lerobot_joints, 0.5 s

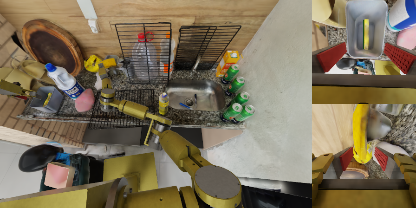R joints -51 106 -153 62 -28 -53 -26, 749 6 282, 87 27 -41, -39 -12 -91, 51. L joints -145 -71 126 -93 -43 116 -33, 566 407 299, 20 -2 -98, -12 -99 -1, 81. Torso joints 219. Base. Camera 94 -281 916, 46 -5 -88, -14 -99 -2
{"right_j1.pos": -51.3, "right_j2.pos": 106.1, "right_j3.pos": -153.0, "right_j4.pos": 61.9, "right_j5.pos": -27.9, "right_j6.pos": -52.5, "right_j7.pos": -26.2, "right_grip.pos": 61, "left_j1.pos": -145.3, "left_j2.pos": -71.3, "left_j3.pos": 126.3, "left_j4.pos": -92.5, "left_j5.pos": -42.8, "left_j6.pos": 116.1, "left_j7.pos": -33.5, "left_grip.pos": 97, "t1.pos": 219.0, "forward.pos": 0.0, "left.pos": 0.0, "turn_left.pos": 0.0}

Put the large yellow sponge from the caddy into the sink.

{"right_j1.pos": -49.1, "right_j2.pos": 108.3, "right_j3.pos": -151.7, "right_j4.pos": 54.8, "right_j5.pos": -28.2, "right_j6.pos": -48.5, "right_j7.pos": -24.8, "right_grip.pos": 61, "left_j1.pos": -145.3, "left_j2.pos": -71.3, "left_j3.pos": 126.3, "left_j4.pos": -92.5, "left_j5.pos": -42.8, "left_j6.pos": 116.1, "left_j7.pos": -33.5, "left_grip.pos": 100, "t1.pos": 219.0, "forward.pos": 0.0, "left.pos": 0.0, "turn_left.pos": 0.0}
